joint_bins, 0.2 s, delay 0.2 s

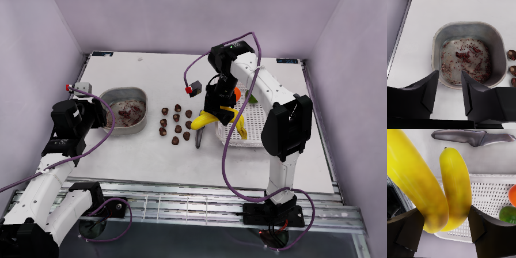R joints 28 112 110 -88 -16 -58, 301 -126 160, -13 22 -97, 99 -4 -14, 69. L joints 4 44 27 -4 0 0, 296 327 163, 93 7 -37, 7 -100 0, 42. Camera -164 -49 821, 52 3 -85, 5 -100 -1

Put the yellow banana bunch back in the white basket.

116 129 129 128 128 119 171 128 128 128 128 128 128 131
